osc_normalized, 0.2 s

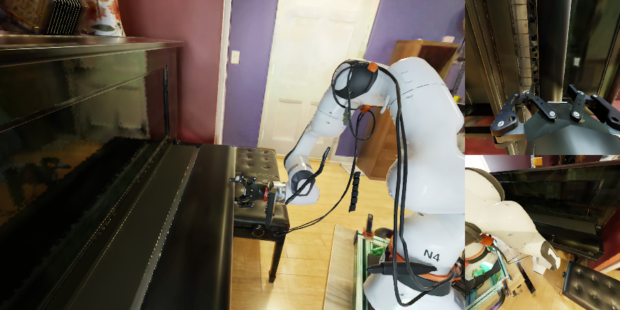R 556 -202 51, 91 42 -3, 5 -2 100, 83. Camera 220 555 588, 37 -83 -42, -89 -44 10

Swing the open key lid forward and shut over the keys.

[-0.081, -0.036, -0.042, -0.022, 0.034, 0.007, -0.87]
